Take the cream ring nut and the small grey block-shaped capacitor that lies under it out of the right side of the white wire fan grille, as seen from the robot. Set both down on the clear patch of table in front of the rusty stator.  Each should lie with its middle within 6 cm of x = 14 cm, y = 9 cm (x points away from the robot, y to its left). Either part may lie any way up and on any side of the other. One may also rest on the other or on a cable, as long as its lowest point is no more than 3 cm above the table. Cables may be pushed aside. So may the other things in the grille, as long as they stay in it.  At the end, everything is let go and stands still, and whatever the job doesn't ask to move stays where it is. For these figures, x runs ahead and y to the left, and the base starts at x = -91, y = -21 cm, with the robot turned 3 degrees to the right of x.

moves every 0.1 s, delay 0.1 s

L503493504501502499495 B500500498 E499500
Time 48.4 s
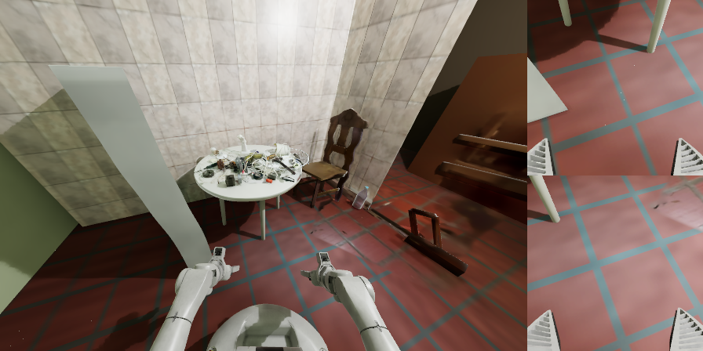C533 R569716345502587549600499499119e555608229 L453713349501587550600499499119e440608232 E500533

L507485507502503499495
L512475510503505498490
L516469512503507497490
L518460516504509497490
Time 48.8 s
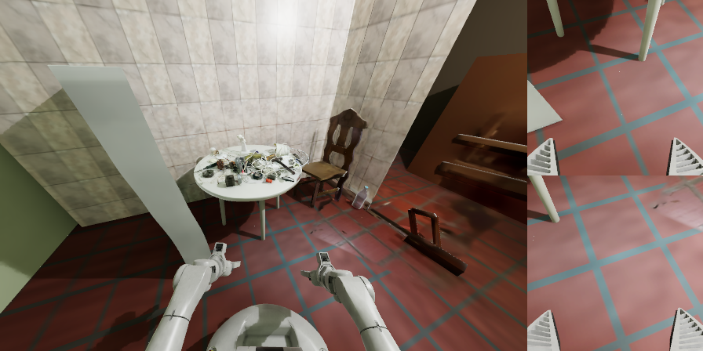C533 R569716345502587549600499499120e555608229 L456705353506585553600497494107e438608232 E500533

L521454520505510496490
L522450523506511496490
L522449523506511496490
L521449523507510496490
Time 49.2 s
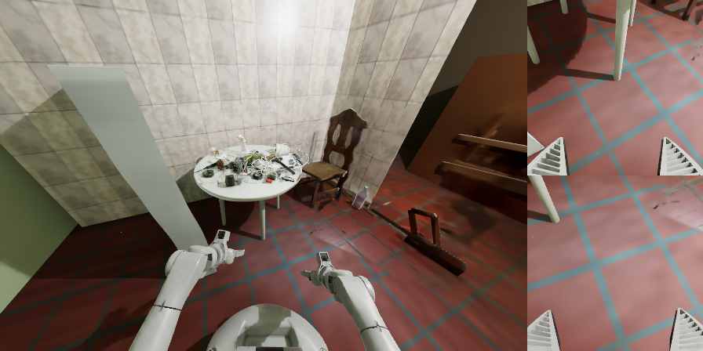C533 R569715346502587549600499499120e555608229 L465687361518580557598492479090e432607235 E500533

L521449523507510497490
L523449522505511497490
L523448522505511498490
L519452520504509499490
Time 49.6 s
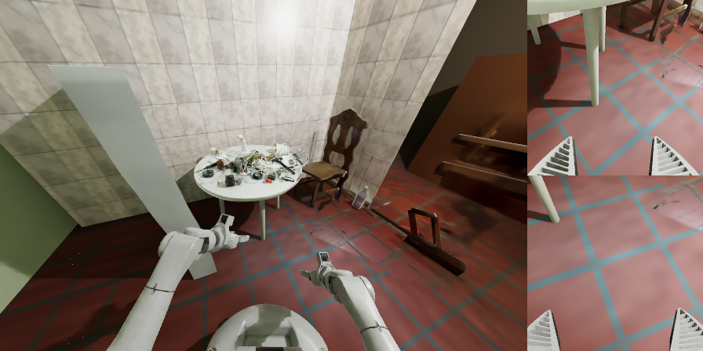C533 R569716346502587549600499499120e555608229 L474667369531574559593490465073e425605243 E500533

L518457516502508500490
L515466513501506501490
L512472511501505501490
L511477508500504501490
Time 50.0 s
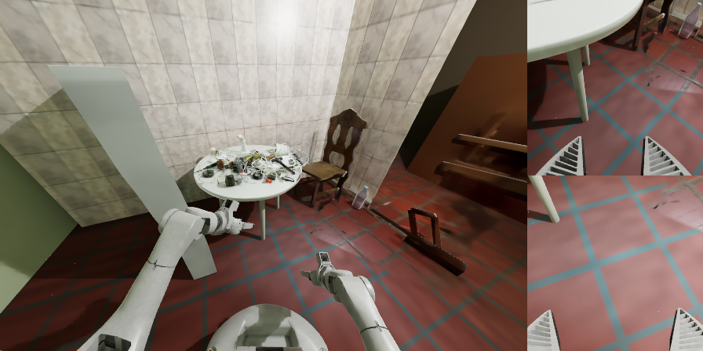C533 R569716345502587549600499499120e555608229 L481652375537573558589491455056e421601255 E500533

L507479507500503503490
L504475509499504505490e457458542
L505469511499505506490e462452549
L506460515499506508490e469443560
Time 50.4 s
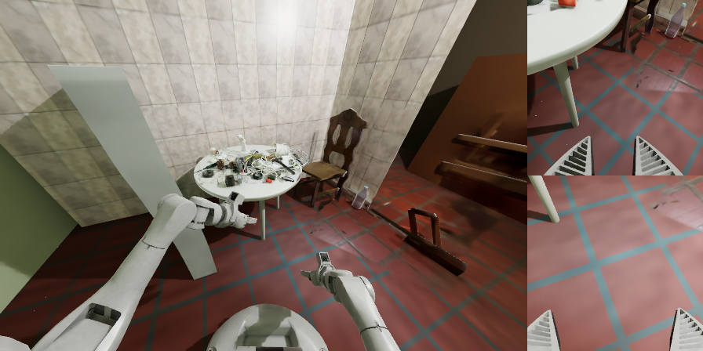C533 R569716345502587549600499499120e555608229 L489644375540574553585491449036e410590268 E500533

L507453518499506509493e478437566
L507449520498505511500e490431570
L507446521498505512500e502429570
L506449521498504511500e509435559
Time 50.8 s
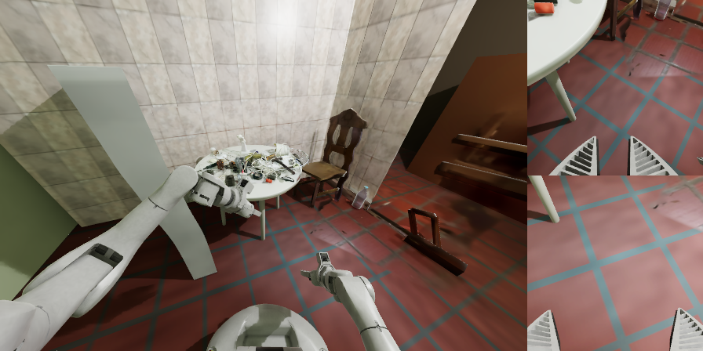C533 R569716345502587549600499499120e555608229 L496632376536582544580496441029e406571288 E500533

L505453522500503509500e512443546
L502470517502501505500
L500484511
L501496503
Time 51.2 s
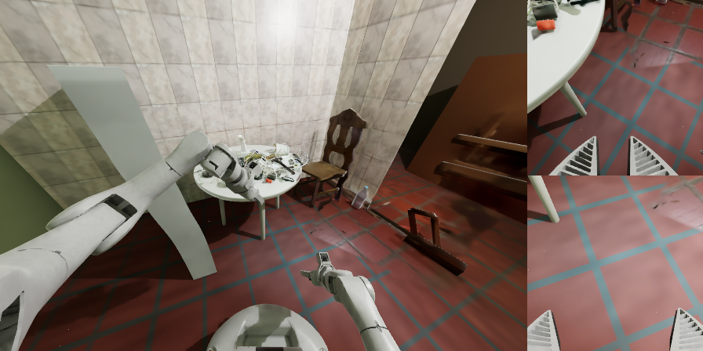C533 R569716345502587549600499499120e555608229 L497621381530585543579503439029e408555302 E500533

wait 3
B505498500
B509496500
B514494500
B517493500
B519492500
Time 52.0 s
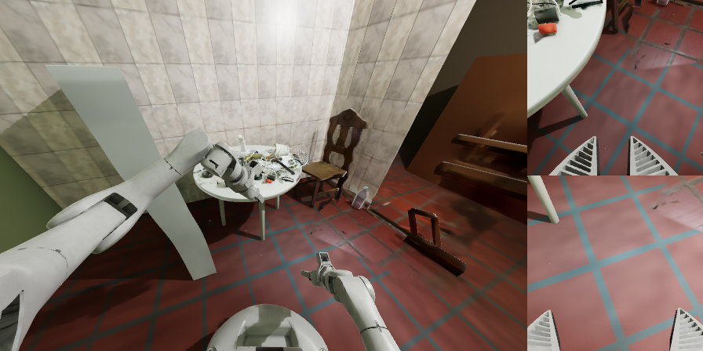C533 R566719349502587549600499498120e551612233 L495624386531585543578503438029e405558307 E500533

B520491500
B520491500
B520491500
B520491500
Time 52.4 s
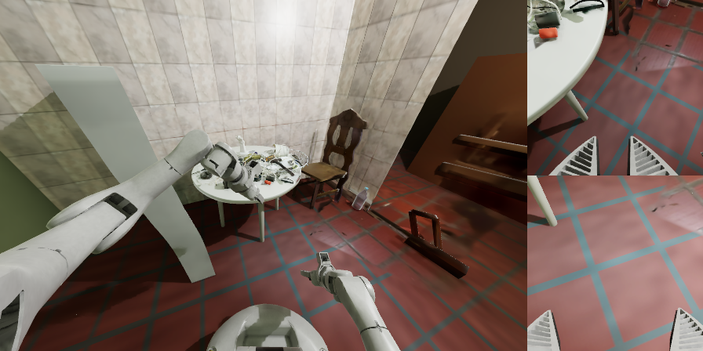C533 R566716345502587549600499498120e551609229 L494621382531585543579503438029e405556303 E500533

B520491500
B520490500
B521490501
B521490500
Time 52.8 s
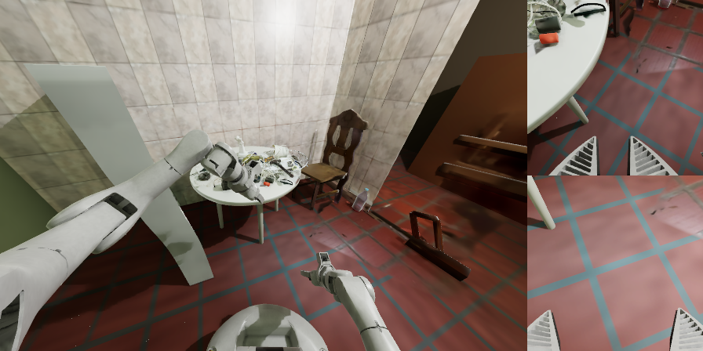C533 R564716348502587549600499498120e550609231 L492621384531585543579503438029e403556306 E500533

B521491500
B521491500
B520491500
B520491500
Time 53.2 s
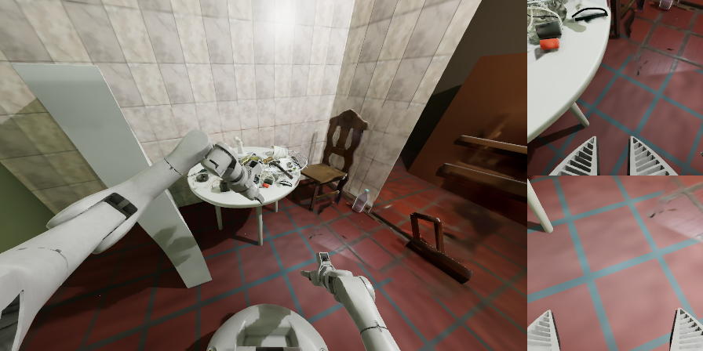C532 R571715344502587549600499498120e557608228 L499620381530585543579503438029e410555302 E500533

B520490500
B520490500
B520490500
B520491500
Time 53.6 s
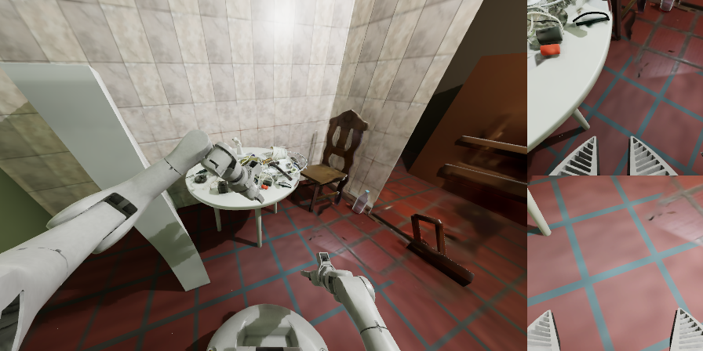C534 R568718344503587549600499497120e553610228 L497622381531585543578503438029e407557303 E500533

B520491500
B520491500
B520491500
B520491500
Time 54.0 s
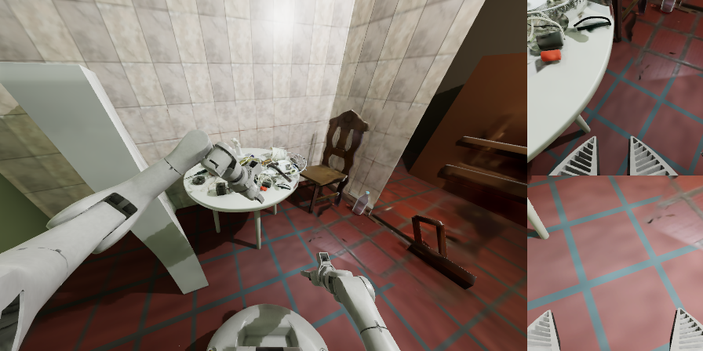C533 R565716344501587549600499500120e553608228 L493620380530585544580503440029e405555300 E500533

B520491500
B520491500
B521490500
B521490500
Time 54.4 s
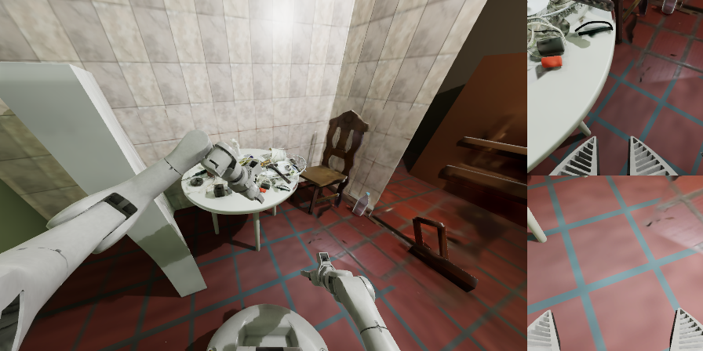C533 R567716346502587549600499498120e552608230 L495620383531585543579503438029e406555304 E500533

B521490500
B520490500
B520491500
B520491500
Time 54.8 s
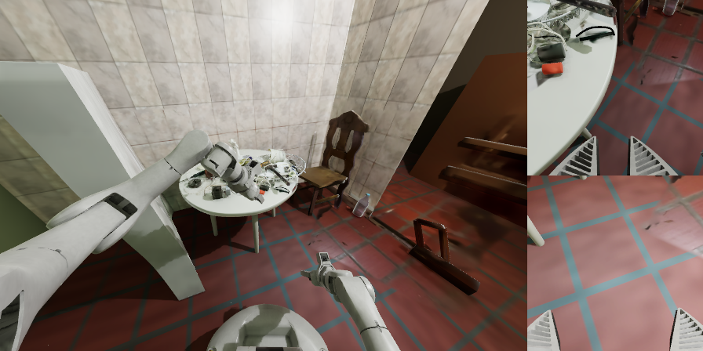C533 R567717346502587549600499498120e553610229 L495622382530585543579503439029e406556303 E500533

B520491500
B520491500
B520491500
B520491500
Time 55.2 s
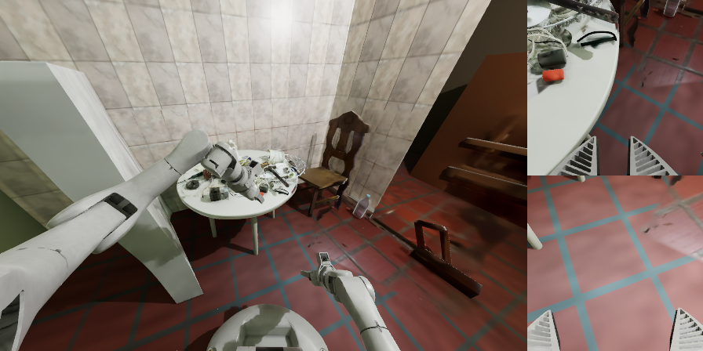C533 R568712345502587549600499498120e554604228 L496616381530585543579503439029e408551302 E500533

B520491500
B520490500
B521490500
B521490500
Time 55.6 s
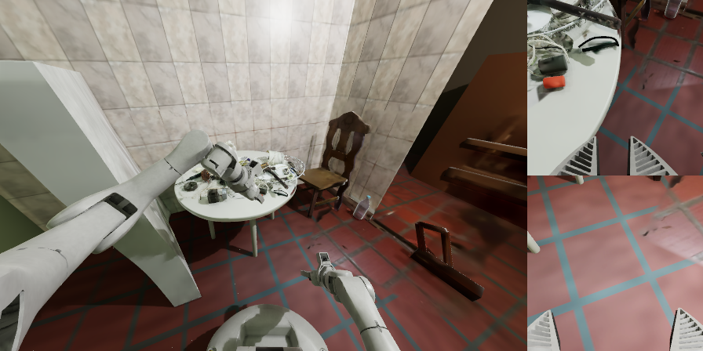C533 R570713348502587549600499497120e555605232 L498617385531585543578503438029e409552307 E500533

B521491500
B520491500
B520491500
B520491500
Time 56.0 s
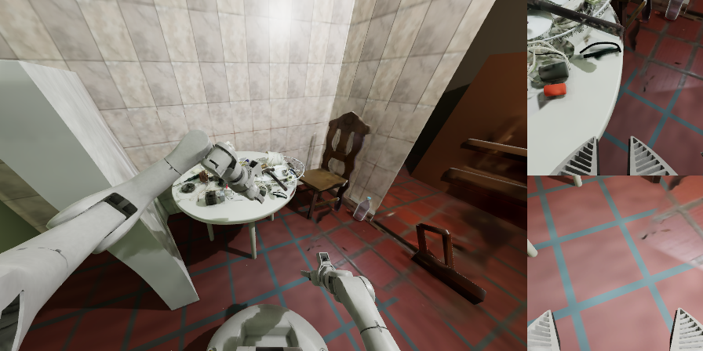C533 R570714347502587549600499498120e555607231 L498618384530585543579503438029e409553305 E500533

B520491500
B520491500
B520490500
B520490500
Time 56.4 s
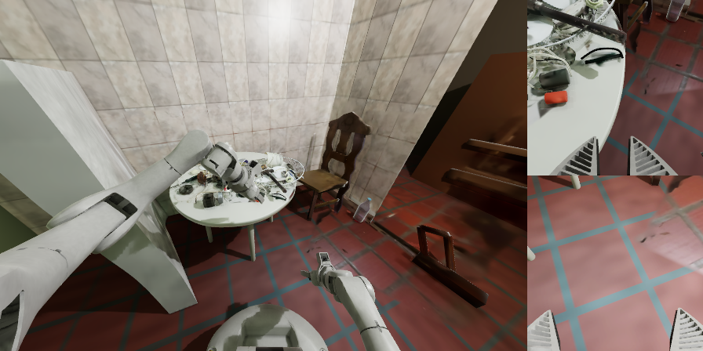C534 R568716345502587549600499499120e555609228 L496621381530585543579503439029e408556302 E500533

B520490500
B521491500
B521491500
B521491500
